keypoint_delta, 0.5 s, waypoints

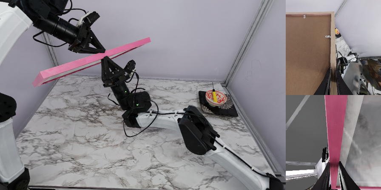R -119 277 503, -44 -83 34, -59 55 59, 20. L -134 245 513, 78 58 23, 59 -56 -58, 14. Camera 640, 3 65 76, 100 -4 0

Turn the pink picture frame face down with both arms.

R500502499516485486485513516 L500500499492507511508492495
